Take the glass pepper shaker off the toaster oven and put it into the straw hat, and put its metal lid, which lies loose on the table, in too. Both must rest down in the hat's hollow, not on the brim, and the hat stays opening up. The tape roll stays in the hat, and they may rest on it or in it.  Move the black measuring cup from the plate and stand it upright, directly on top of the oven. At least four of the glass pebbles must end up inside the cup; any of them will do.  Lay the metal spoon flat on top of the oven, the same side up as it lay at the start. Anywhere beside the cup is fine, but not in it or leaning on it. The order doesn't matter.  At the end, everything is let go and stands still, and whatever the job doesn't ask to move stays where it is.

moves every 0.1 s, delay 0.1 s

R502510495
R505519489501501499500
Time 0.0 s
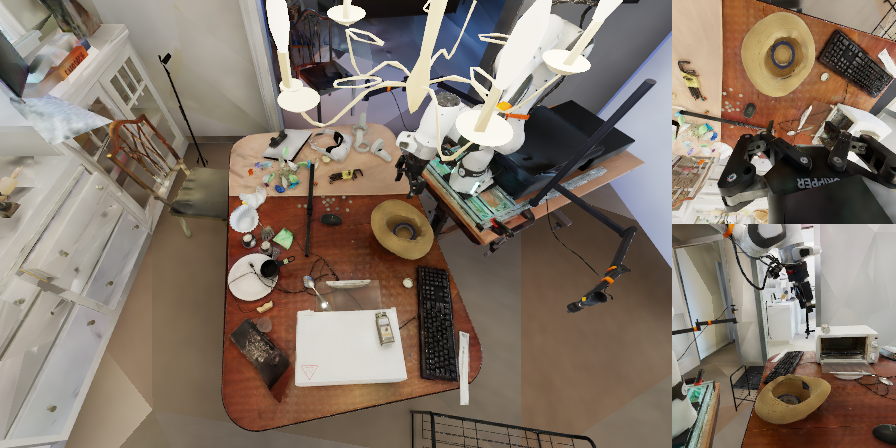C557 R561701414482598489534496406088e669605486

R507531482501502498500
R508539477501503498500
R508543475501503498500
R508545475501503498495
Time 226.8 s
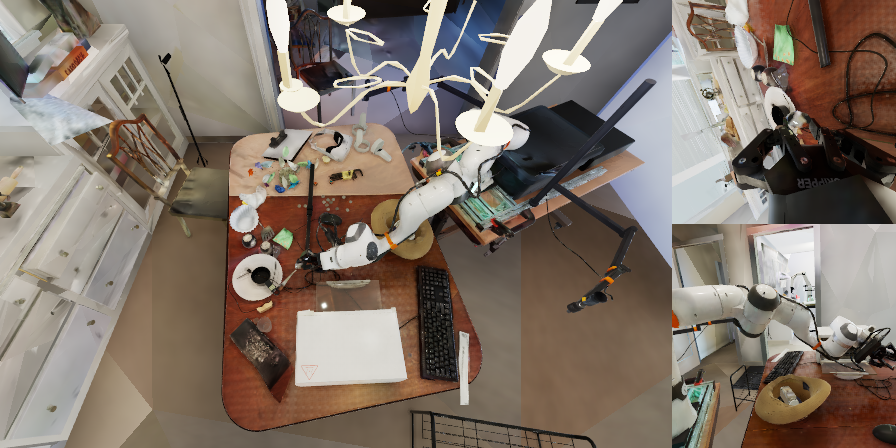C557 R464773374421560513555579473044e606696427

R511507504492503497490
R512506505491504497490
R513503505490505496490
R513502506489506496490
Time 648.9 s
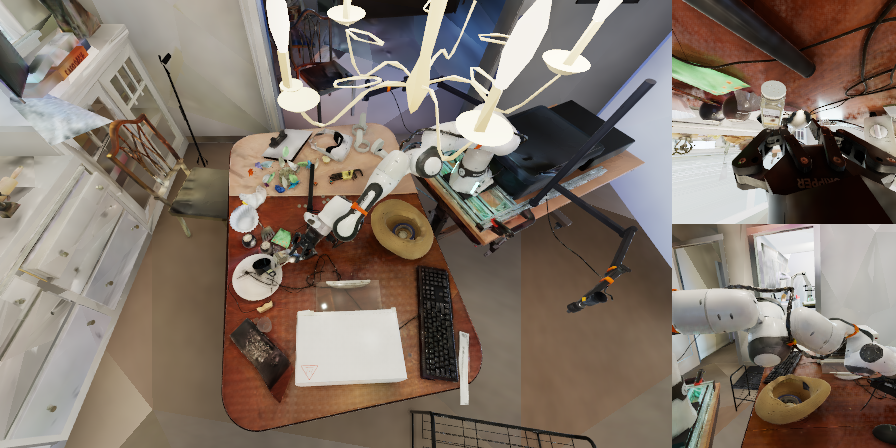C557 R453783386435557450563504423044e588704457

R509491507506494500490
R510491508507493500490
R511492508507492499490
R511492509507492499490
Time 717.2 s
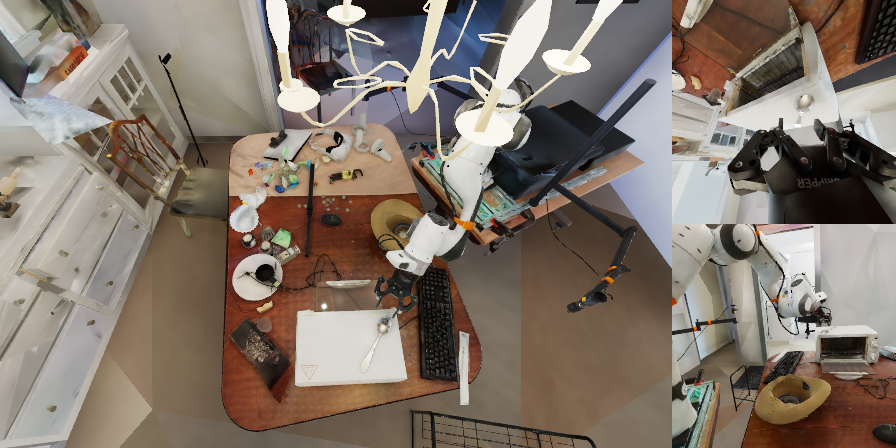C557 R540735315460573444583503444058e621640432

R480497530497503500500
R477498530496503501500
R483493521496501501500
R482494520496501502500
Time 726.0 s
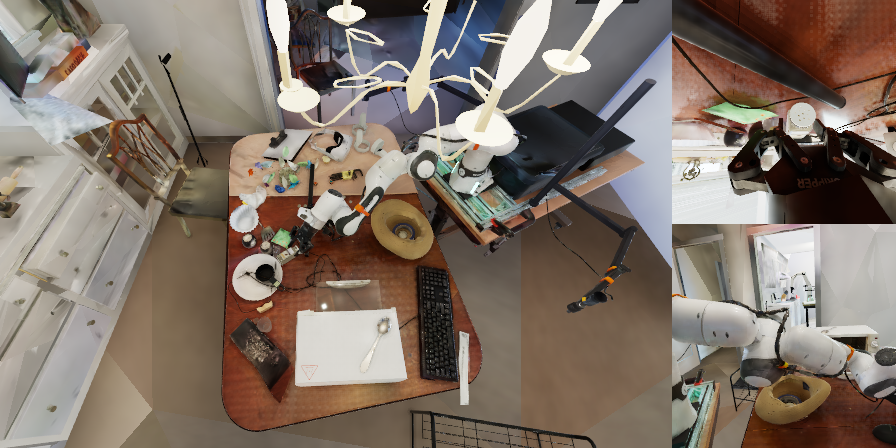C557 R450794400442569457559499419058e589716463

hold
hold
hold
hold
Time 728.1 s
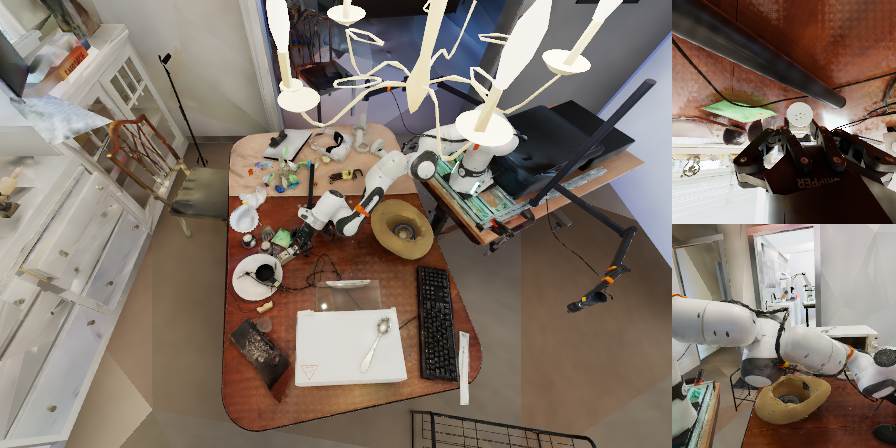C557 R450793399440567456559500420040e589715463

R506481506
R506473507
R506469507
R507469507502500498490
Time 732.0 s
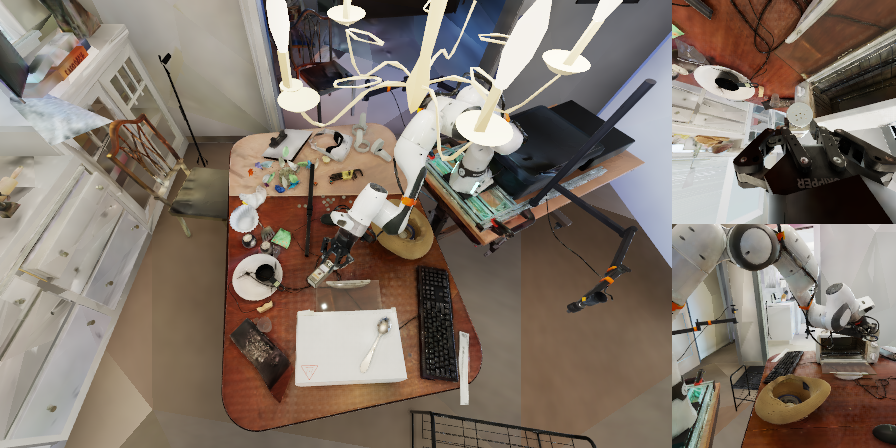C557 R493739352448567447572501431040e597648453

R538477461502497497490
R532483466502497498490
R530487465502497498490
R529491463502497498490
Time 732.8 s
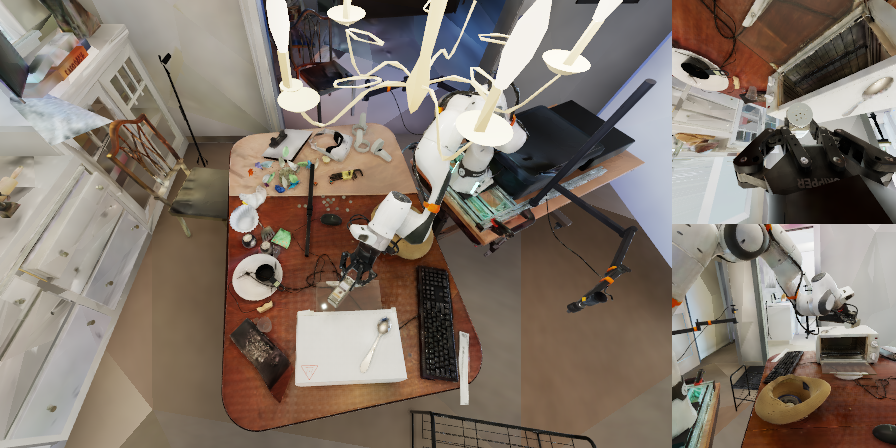C557 R510729332453569446576501435040e608642443

R521499452501497499490
R522502448500496499490
R519504451500496499490
R513516454500497499490
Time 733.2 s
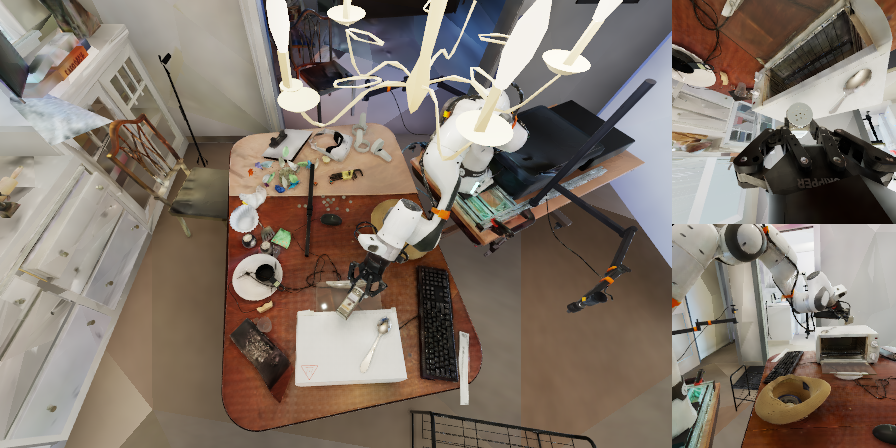C557 R517727322454570445577501437040e611643438

R508524459
R504527464
R501529469
R500526473
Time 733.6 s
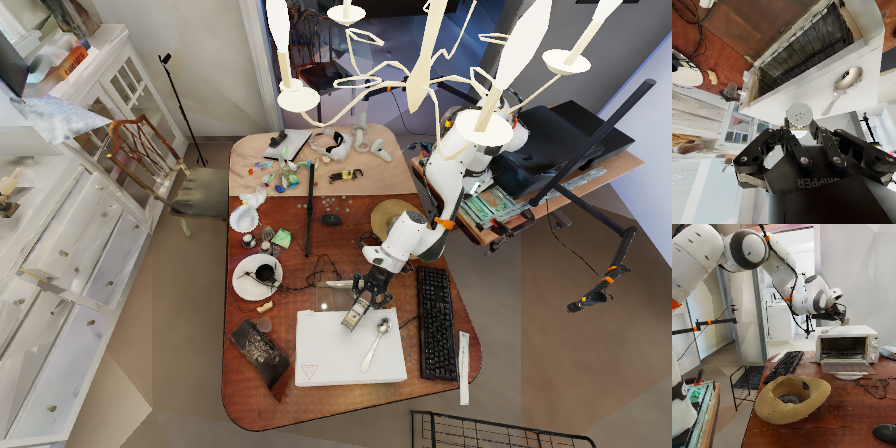C557 R520731314455571445578501438040e612648433

R499523476
R499519479
R500515480
R502512481
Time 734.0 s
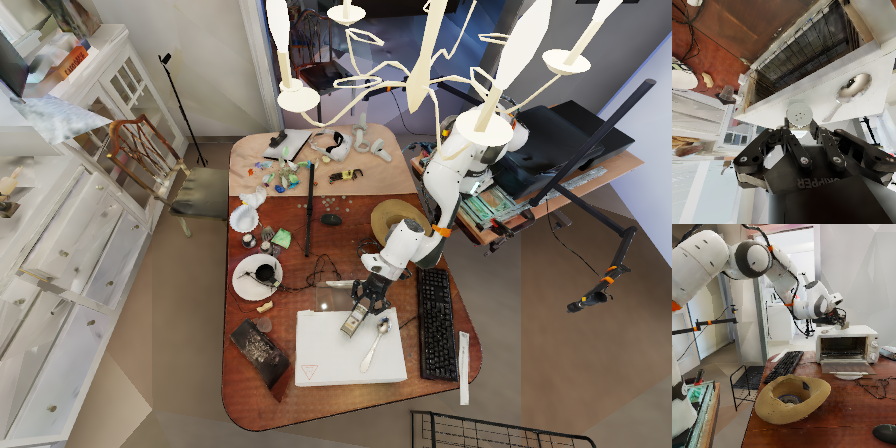C557 R519737311455571445578501438040e611654430

R503511483
R503512484
R503513485
R503513485
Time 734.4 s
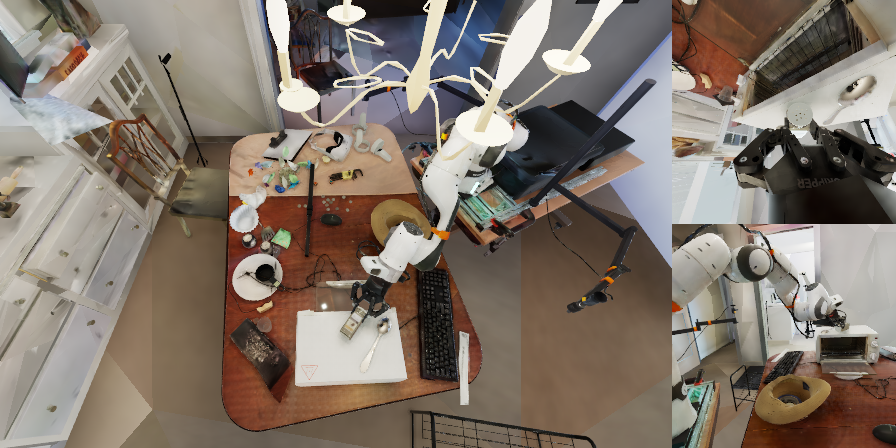C557 R519740310455571445578501438040e611656429

R503510485
R504508485
R504505485
R504504486
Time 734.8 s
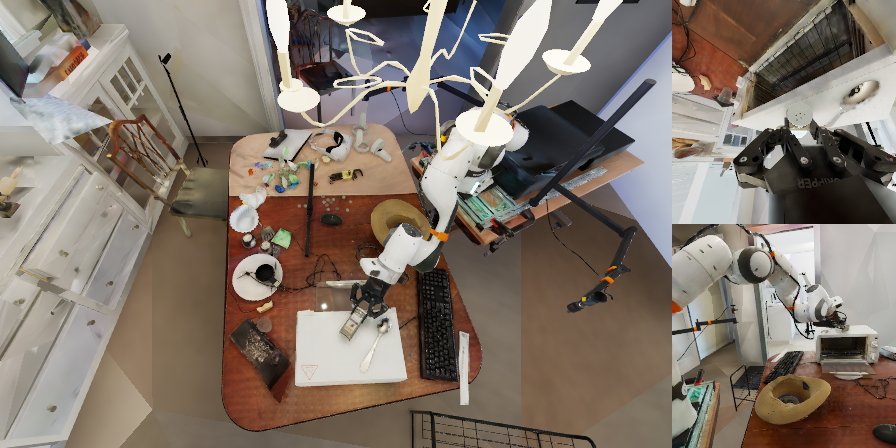C557 R519742310455571446578501438040e610657429

R504504486
R504505486
R504505488
R502504491
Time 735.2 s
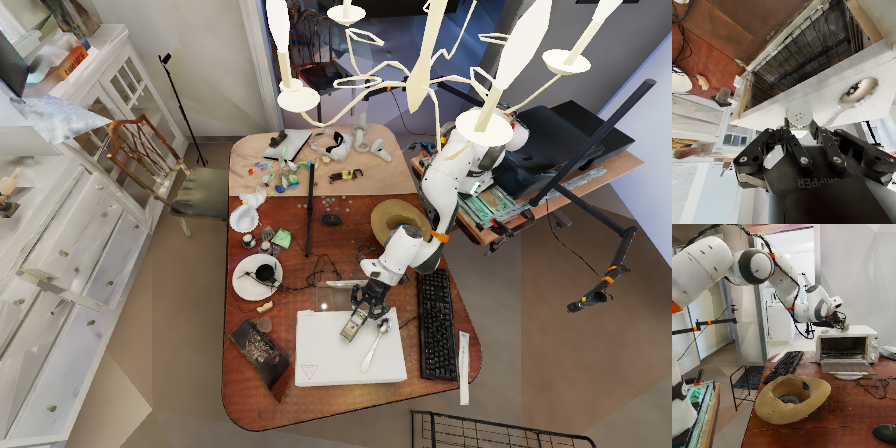C557 R519742308455570445578500437040e610659428

R500502496
R499502500
R499502502
R500501502
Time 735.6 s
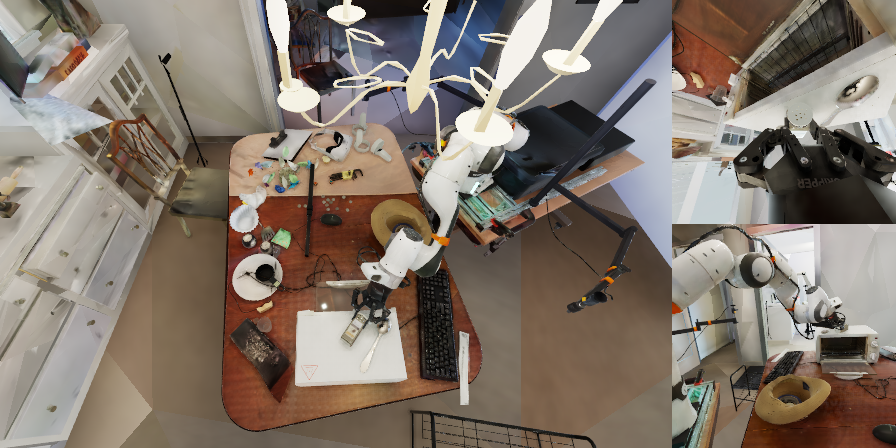C557 R520742306455570444579500438040e611661427

R501501503
R501501503
R501501503
R501501503
R501501503
R501501502
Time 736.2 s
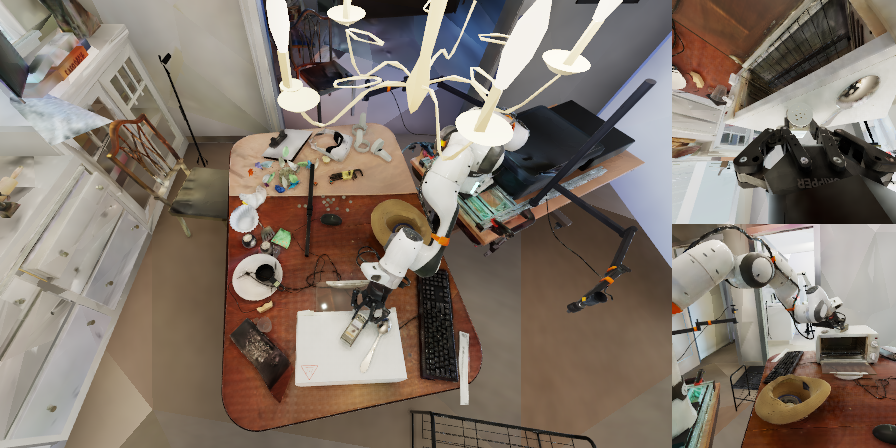C557 R519742306456570444579501438040e610661427

R501501502
R502501502
R502501502
R502501502500500500514
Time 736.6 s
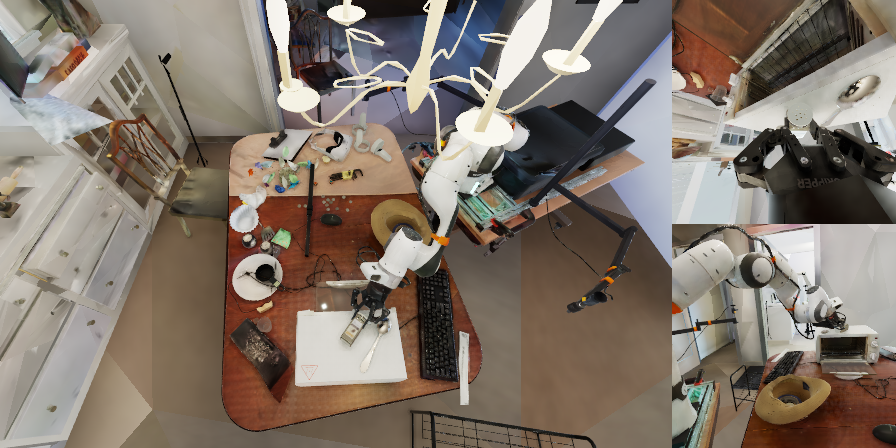C557 R519742306456570444579500438040e610661427

R502501502500500500513
R502501502500500500513
R501499501500500500506
R501497500
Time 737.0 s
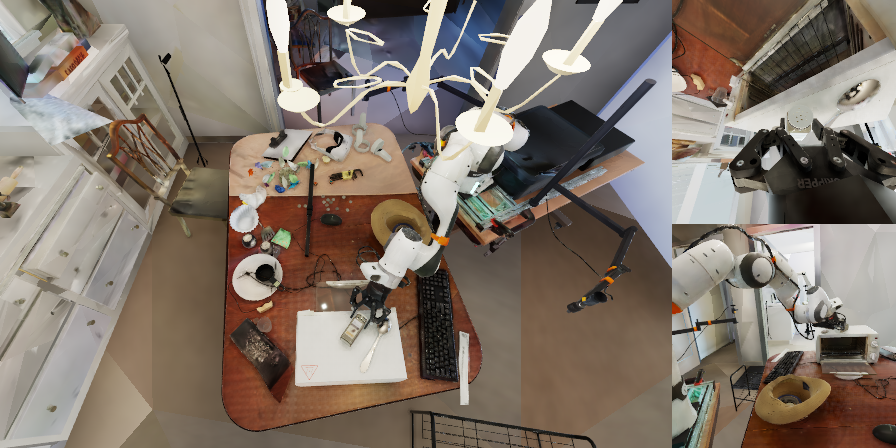C557 R520743307456571444579500438053e610661427

R500496499
R501496499
R501497499
R501498499
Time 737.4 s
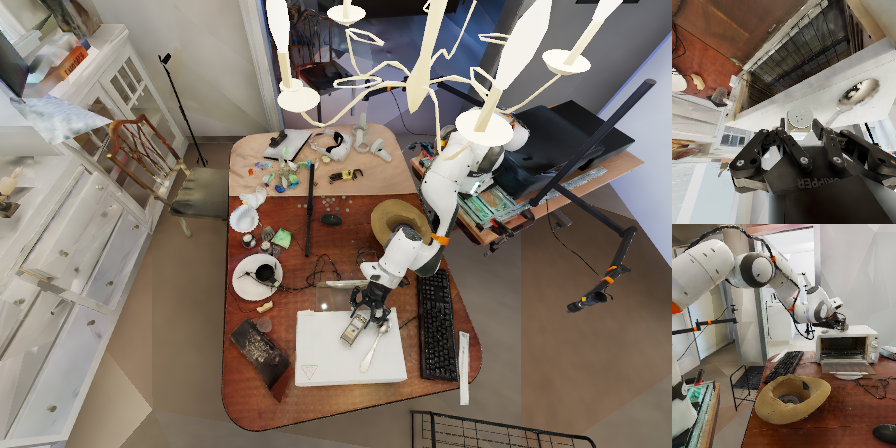C557 R519743307456570444579500438053e610661427

hold
hold
R501501500502500499500
R501501500504500497500
R501501500506500495500
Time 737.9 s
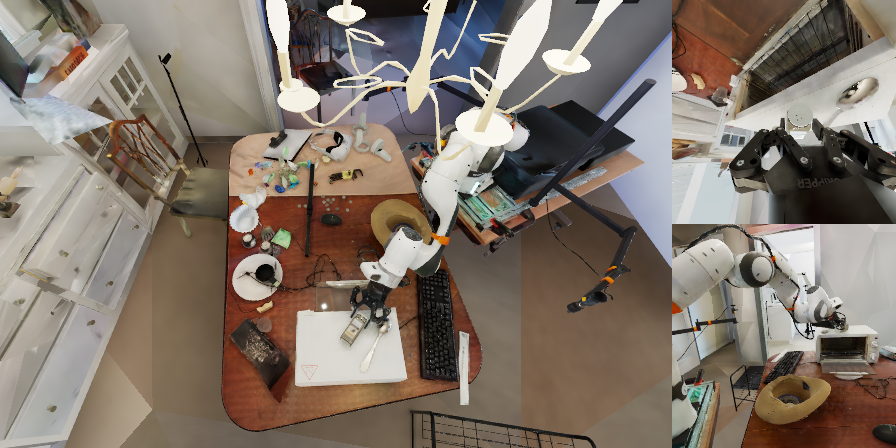C557 R520743307456571445579500438053e610660427

R500499500507500495500
R497497499507500494500
R495497499507500494500
R494498499507500494500
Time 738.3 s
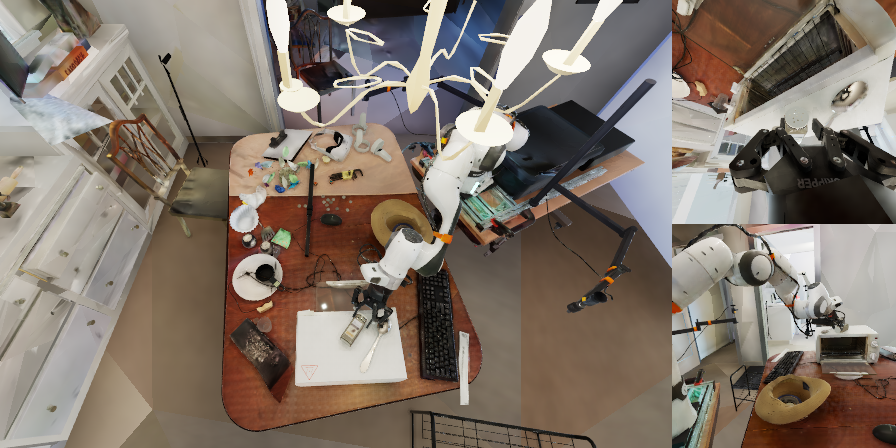C557 R522743308460577450579501438053e611659427

R494500498506500494500
R494501498506500494500
R494502497506500494500
R493503495505500495500
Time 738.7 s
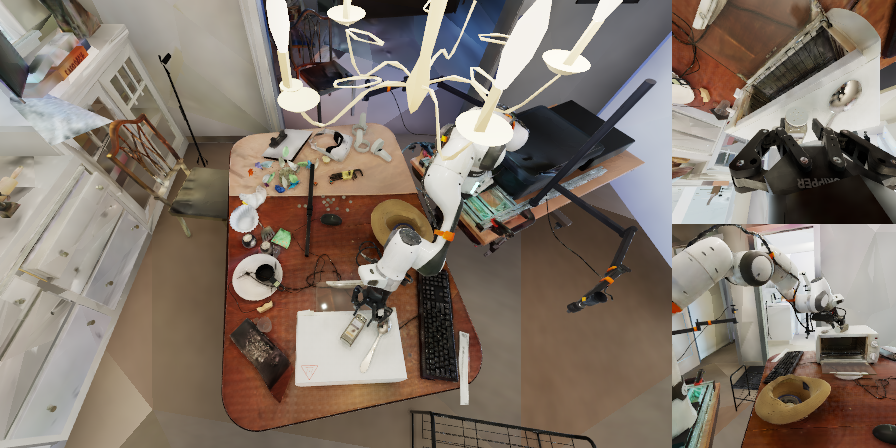C557 R522742309465584457579501439053e611659428

R492504494505500495500
R491505493502501496500
R491506492
R491506492
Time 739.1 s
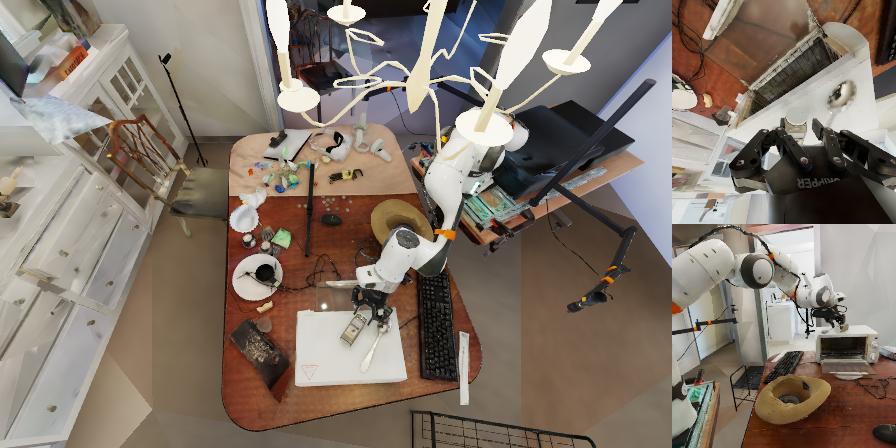C557 R523742310470588463579502439053e610661427

R492507493
R492506493
R493505493
R492501493
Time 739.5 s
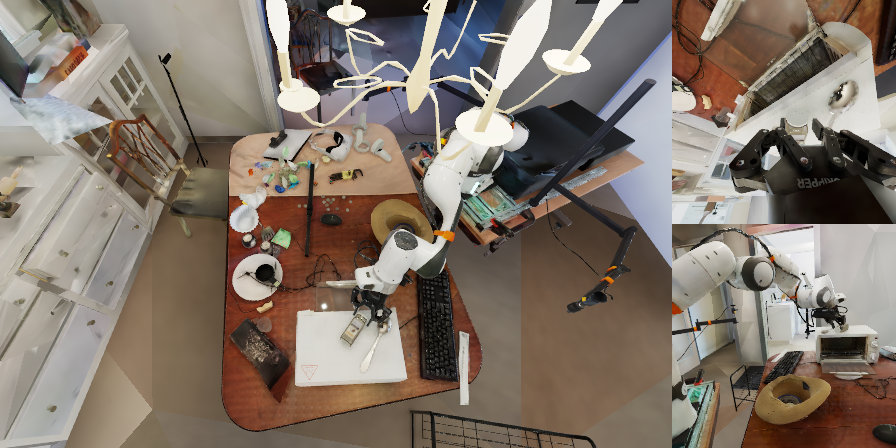C557 R522743309471588463579501438053e610663426

R492496494
R493492495
R496490496
R498492498
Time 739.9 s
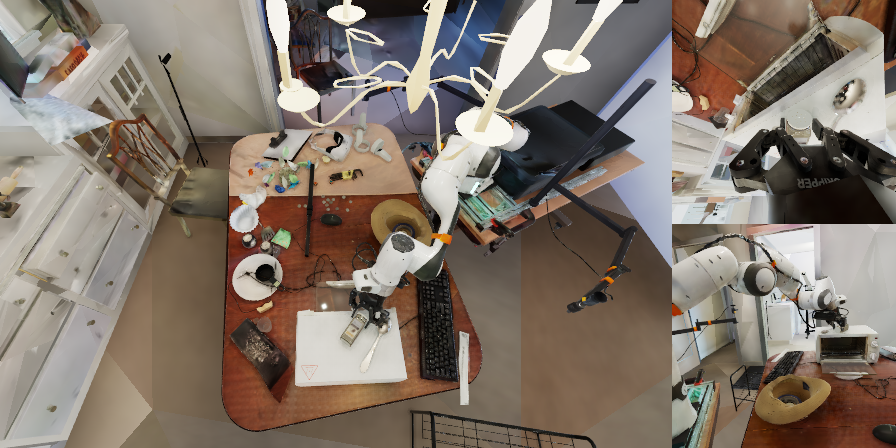C557 R521745308470588462579500438053e609666426

R500496500
hold
R502502502
R502502502
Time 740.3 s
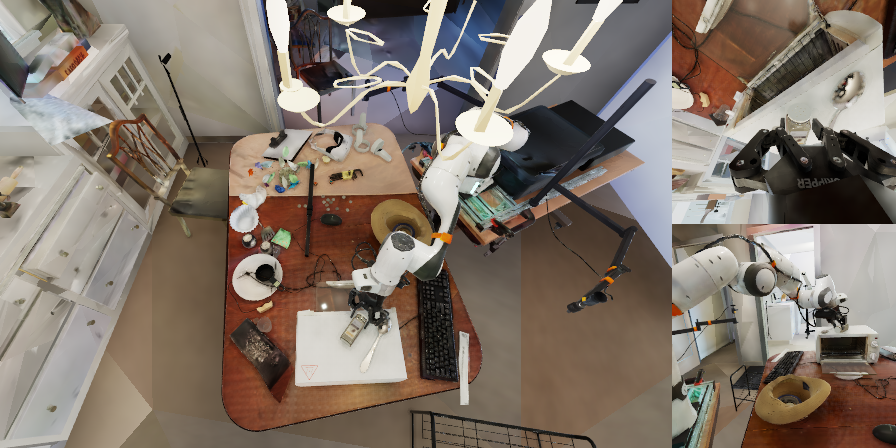C557 R520743307470587462579500438053e609667426

R502502502
R502501502
R502501502
R501500501
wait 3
R501498501
R501497501
R501497501
R501497501
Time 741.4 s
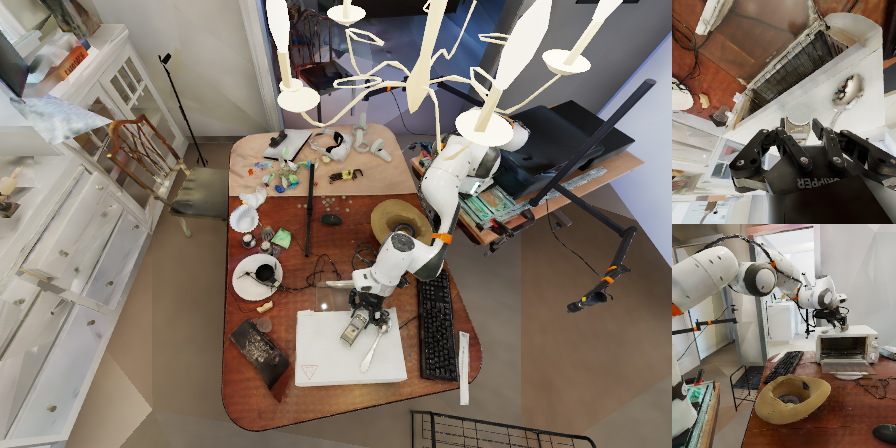C557 R520744307470588462579500438053e609666426

R500497501500500501460
R500498501500500501460
R500499501500500501460
R499500501500500500460
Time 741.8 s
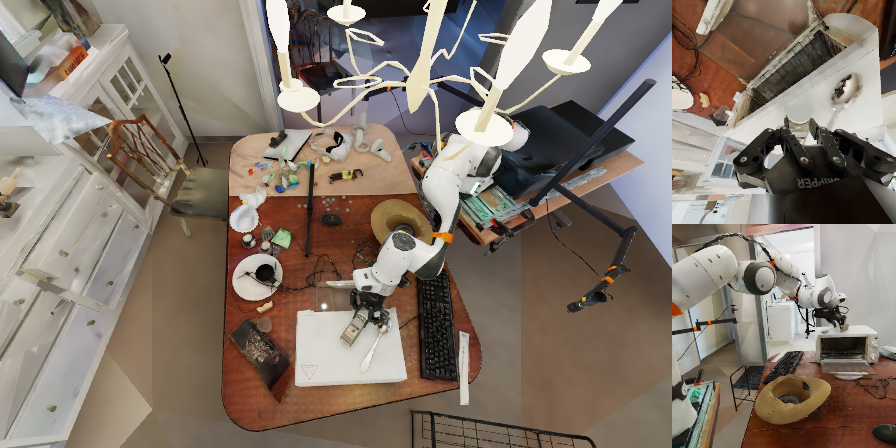C557 R521743308470588462579500438040e610665426

R498500501500500501461
R498500501500500501461
R498500500
R498500501
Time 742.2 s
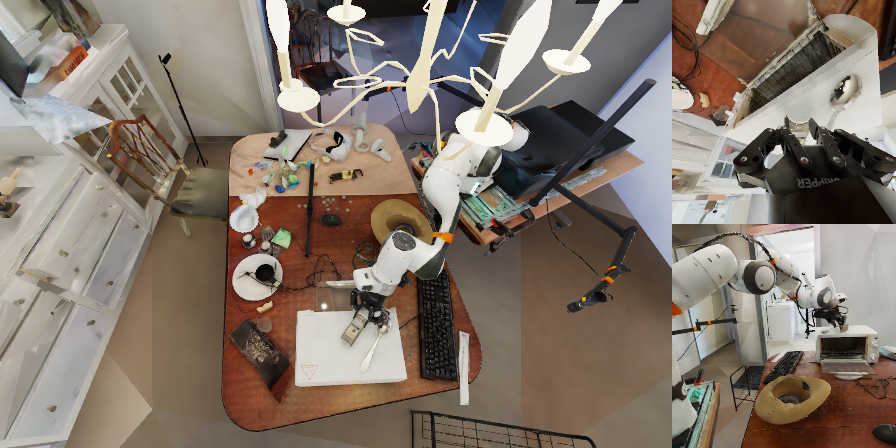C557 R521743308470587462579500438040e610665426

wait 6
R499492501
R498483502499501501490
R492482512498503502490
R486482521498504502490
